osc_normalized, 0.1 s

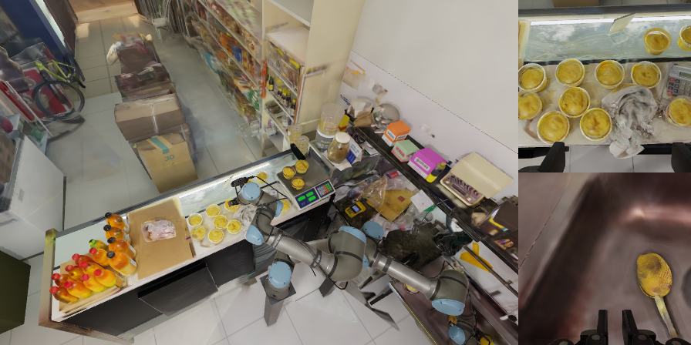R -600 -677 -314, 45 -46 -77, -87 -40 -27, 15. L 373 364 425, 48 1 -88, 1 -100 -1, 88. Camera -321 567 1529, 58 -26 -77, -41 -91 0

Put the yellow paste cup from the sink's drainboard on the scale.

[0.111, 0.139, 0.097, 0.145, -0.069, -0.102, 0.65, 0.000, 0.000, 0.000, 0.000, 0.000, 0.000, -1.00]
